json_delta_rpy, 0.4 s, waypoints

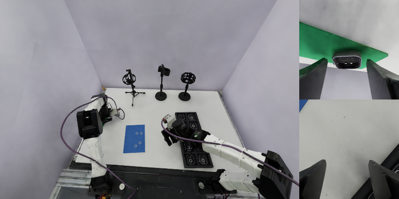R 249 -61 119, 54 44 -72, 63 -77 0, 63. L 421 445 22, -6 14 -99, -95 -33 1, 60. Camera -77 43 832, 66 2 -75, 0 -100 -3

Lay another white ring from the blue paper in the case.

{"right": {"position": {"x": -0.2, "y": 0.2, "z": 0.0}, "rotation": {"roll": 0.0, "pitch": 0.0, "yaw": 0.1}, "grip": 0.73}, "left": {"position": {"x": -0.5, "y": -2.1, "z": 36.6}, "rotation": {"roll": 0.0, "pitch": -0.7, "yaw": 0.3}, "grip": 0.68}}
